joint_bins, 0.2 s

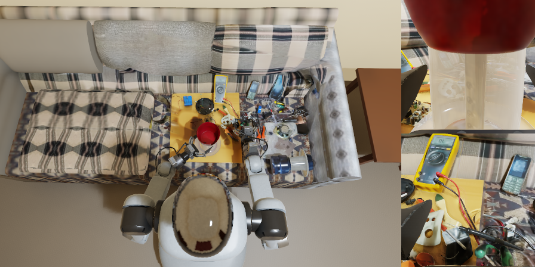R joints -75 75 23 90 11 0 -1, 541 -221 74, 96 12 -27, 14 -99 3, 98. L joints 74 -77 -13 -77 -15 -36 40, 408 -15 92, 60 -79 12, -80 -60 0, 98. Camera 16 -3 1389, 31 2 -95, 3 -100 -1

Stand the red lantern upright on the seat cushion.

128 128 128 128 128 128 128 255 126 127 130 129 129 129 125 255
